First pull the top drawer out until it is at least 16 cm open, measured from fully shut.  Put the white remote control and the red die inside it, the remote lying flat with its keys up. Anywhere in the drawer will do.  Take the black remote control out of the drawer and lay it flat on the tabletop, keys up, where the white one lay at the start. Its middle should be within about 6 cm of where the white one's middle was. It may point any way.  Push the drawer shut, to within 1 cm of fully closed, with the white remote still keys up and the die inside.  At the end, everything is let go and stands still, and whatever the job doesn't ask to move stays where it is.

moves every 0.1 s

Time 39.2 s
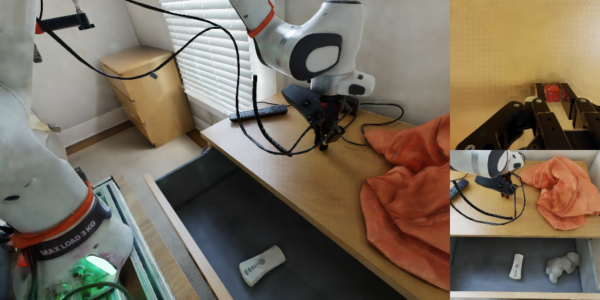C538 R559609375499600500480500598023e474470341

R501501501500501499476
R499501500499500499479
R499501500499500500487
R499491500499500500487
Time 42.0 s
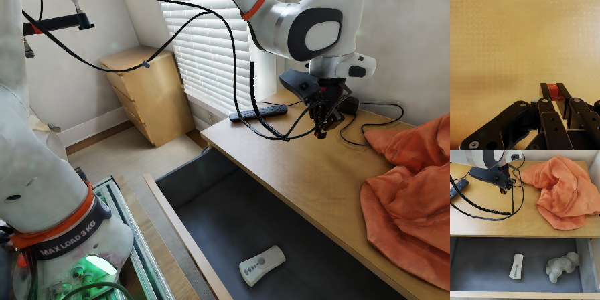C538 R556599375498600499480501598014e468464339

R435498494498491502490
R418496493498488502490
R408494492499487502490
R402493490499487501490
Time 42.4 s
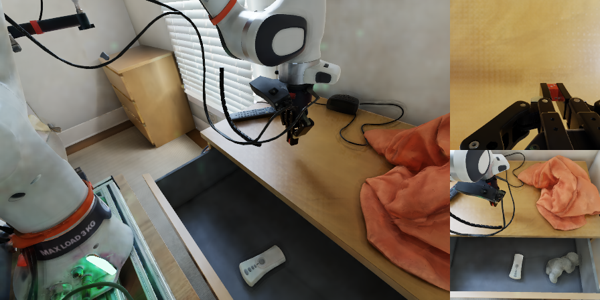C538 R534600373494600494469504595014e459457337

R399493489499487501490
R399492489499487501490
R400492489500487501490
R402493490500487501490
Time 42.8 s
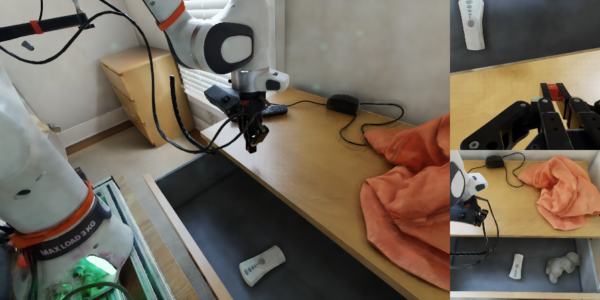C538 R505600369491599489457506590014e446449330

R403495490500487501490
R411507491500487501490
R418519493500487501490
R438542497504491498490
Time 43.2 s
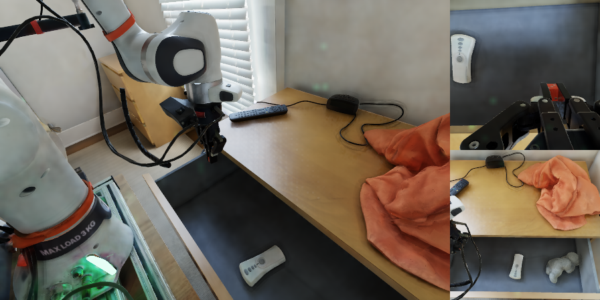C538 R477603366490599486445506583014e437446327

R455561500506495495490
R475580504508498494490
R488594505507499495490
R497604507507500496490
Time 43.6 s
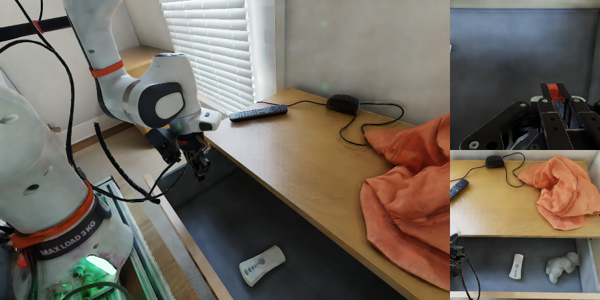C538 R467621366496600494442503582014e446454341

R503611508506500496490
R506611508505500497490
R507610508504500497490
R508594507502500498490
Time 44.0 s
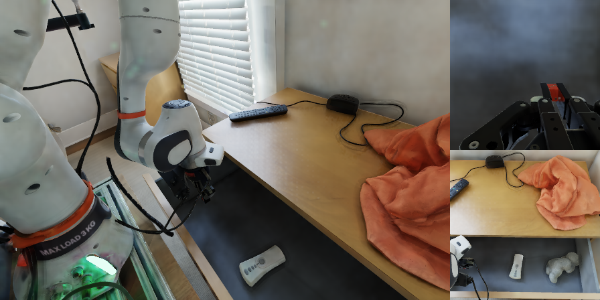C538 R466648367498600498442500581014e462479364

R507578507
R507557507
R507541508502501498490
R507526507502501498490
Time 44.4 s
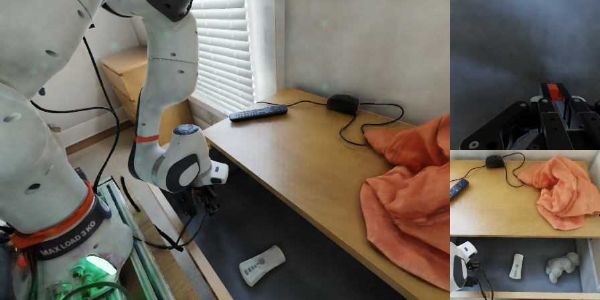C538 R467664367498600498442500581014e468498371

R506515506502501498490
R505509505502501498490
R504506505
R504505504
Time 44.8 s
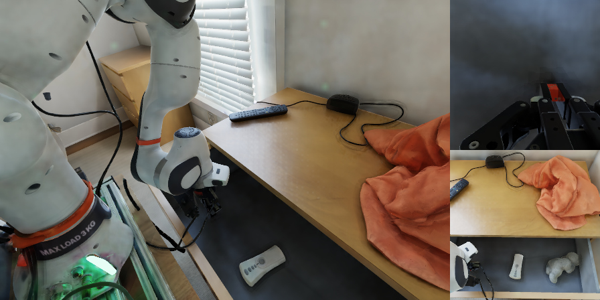C538 R468666368498600499442500581014e468500372

R503505503
R502505502
R502504501
R501503500
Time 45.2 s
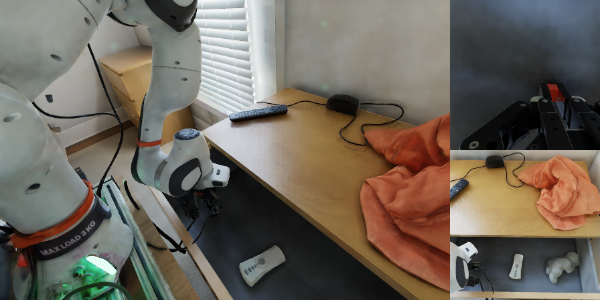C538 R468667368499600500442500582014e468502372

hold
hold
hold
hold
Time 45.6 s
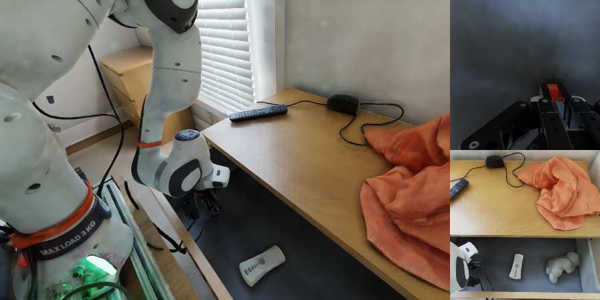C538 R468667368500600500443500582014e468502372

hold
hold
hold
hold
R500499500500500500517
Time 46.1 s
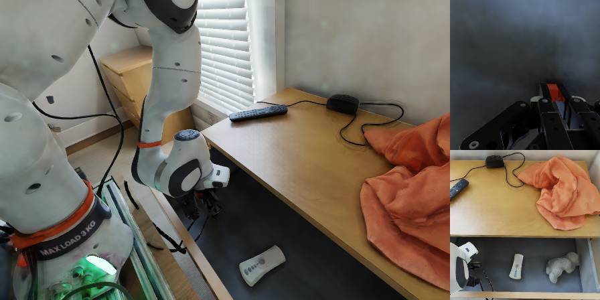C538 R468667368500600500443500582014e468502372

R500499500500500500517
R500499500500500500517
R500499500500500500508
hold
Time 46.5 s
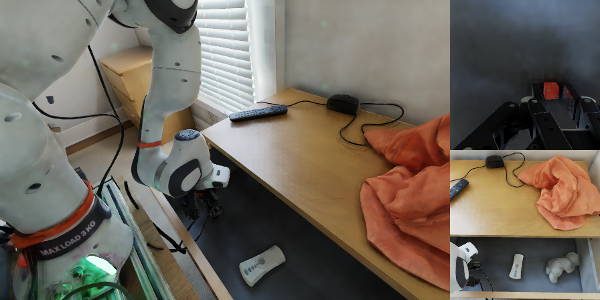C538 R468667368500600500443500582031e468501372

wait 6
R500488500
R500478500
R498457501
R497439500
R489423503496499502500
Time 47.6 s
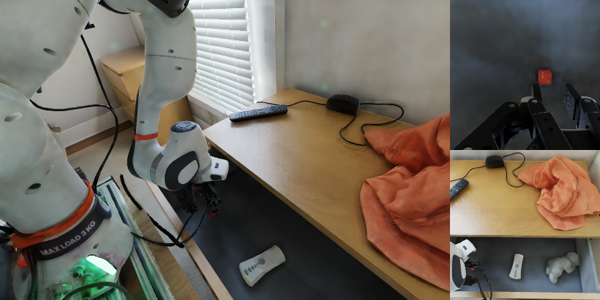C538 R469658370501600501443499582031e465492370

R482412505493500504500
R471408511489500506500
R462407517486501507500
R450411518484502508500
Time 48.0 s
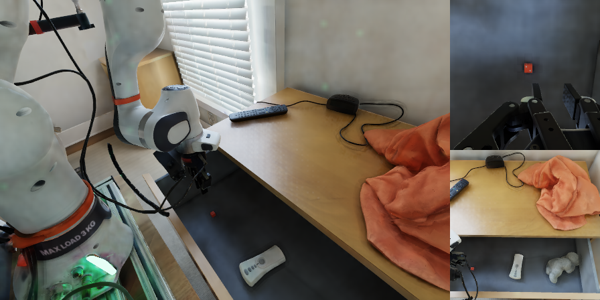C538 R462636374496599491442505581031e451467359

R443416518483502508500
R433430508487502511500
R428444499492502513500
R426462487496502515500
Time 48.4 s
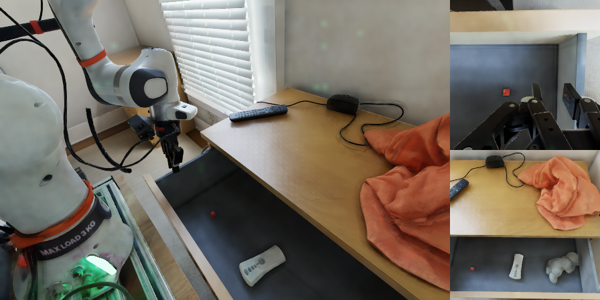C538 R442616379484596479443509582031e434451344

R426474478498500515500
R436488476499500513500
R445496478500499510500
R462503483500499507500
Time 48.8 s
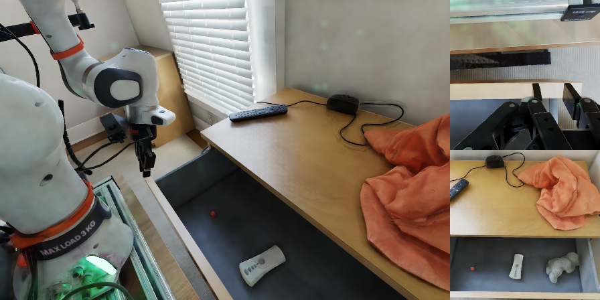C538 R422613372472593478443502582031e428447338

R475508489500499504500
R488507496
R496506500
R499505502
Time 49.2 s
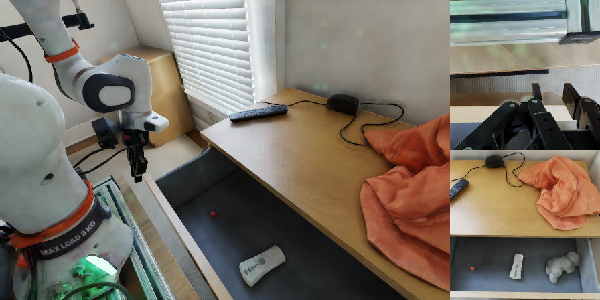C538 R417614370470593477443501582031e426448339

R500504503
R500503503
R500503503
R499503503
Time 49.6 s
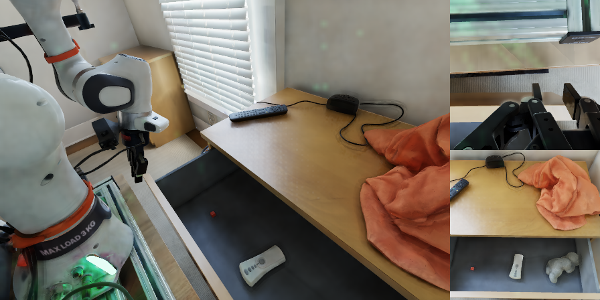C538 R418614370470593478443501582031e427448339

R499502503
R500501503
R500501503
R501500503
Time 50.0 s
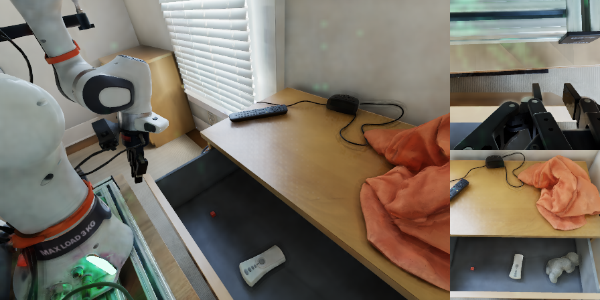C538 R417615370470593478442501582031e427448340

hold
hold
hold
hold
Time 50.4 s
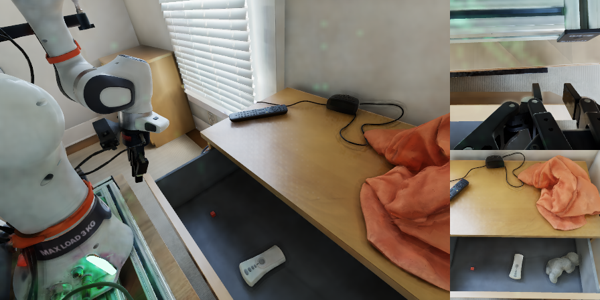C538 R417615371470593478443501582031e427448340

hold
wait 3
R498508498
R497517497
R497526497
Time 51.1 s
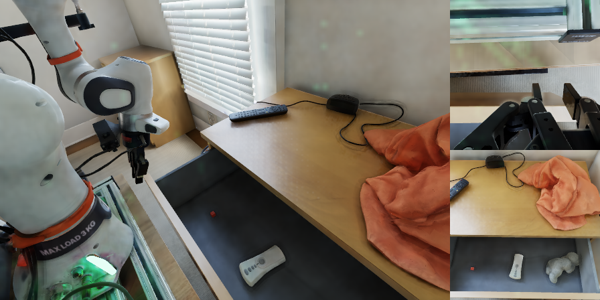C538 R417616370470593478442501582031e428449342

R497533497
R500530500
R504524504
R510516509
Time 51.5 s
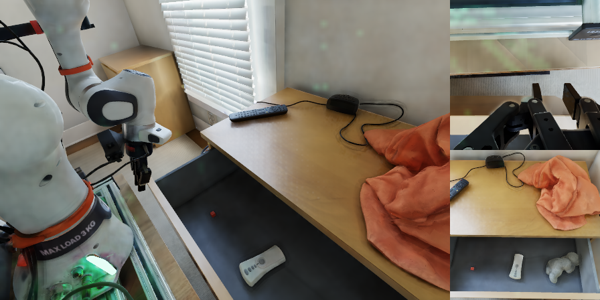C538 R417624369470593477442501582031e432454351

R514509512501500499500
R526505519504500493500
R537503524507499487500
R553502535511499478500
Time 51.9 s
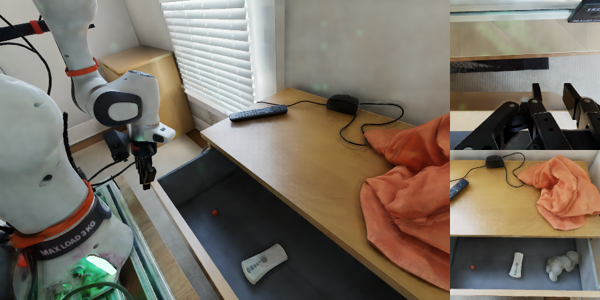C538 R421625373473594479442501581031e432456354

R566502544515499473500
R572500549517500470500
R573499550518500469500
R571498550517500469500
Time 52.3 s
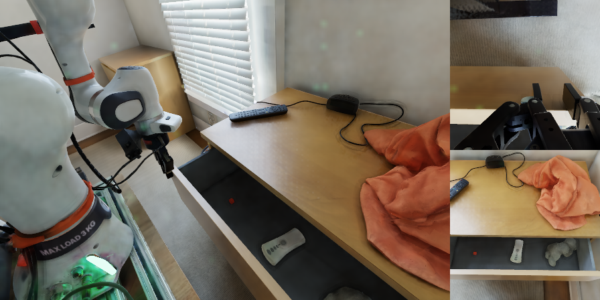C538 R439626384499600494442505582031e426458357

R569498551517499469500
R567499552517499470500
R568499553517499470500
R562499548515500474500
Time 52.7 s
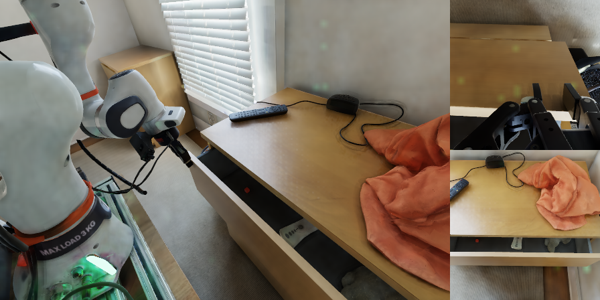C538 R455626395525596508443508582031e416465366

R554498543513500478500
R543498535509501485500
R534497528506501490500
R527496524504501494500
